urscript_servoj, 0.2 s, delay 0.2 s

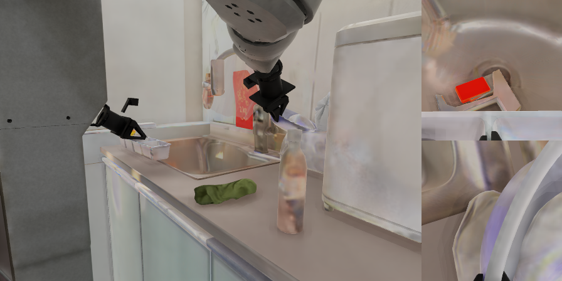R joints -42 -62 59 115 -8 -44 31, 576 -179 916, 53 30 -79, 85 -20 49, 8. L joints -49 12 -10 -137 11 27 -21, 308 192 830, 85 6 -52, 7 -100 1, 3. Camera -10 -785 1002, 51 84 -18, 85 -52 0
servoj([-0.7254, -1.0772, 1.0351, 2.0040, -0.1387, -0.7660, 0.5491]) # right
rq_move(231) # right
servoj([-0.8474, 0.2029, -0.1832, -2.3945, 0.1886, 0.4713, -0.3657]) # left
rq_move(247) # left

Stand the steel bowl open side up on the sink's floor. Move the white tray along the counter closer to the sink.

servoj([-0.7142, -1.0877, 0.9982, 1.9758, -0.2242, -0.7080, 0.5785]) # right
rq_move(255) # right
servoj([-0.8754, 0.2331, -0.1937, -2.3860, 0.2116, 0.4598, -0.3859]) # left
rq_move(255) # left
